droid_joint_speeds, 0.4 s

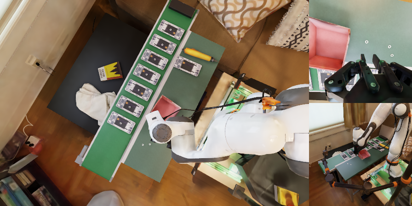R joints 26 -3 11 -155 2 154 25, 337 247 405, 2 2 -100, -15 99 2, 27. Camera 374 217 1407, 5 -8 -100, -85 -52 0

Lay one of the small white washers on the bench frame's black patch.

[0.11, 0.25, 0.08, 0.20, -0.14, 0.04, 0.32, 0.70]
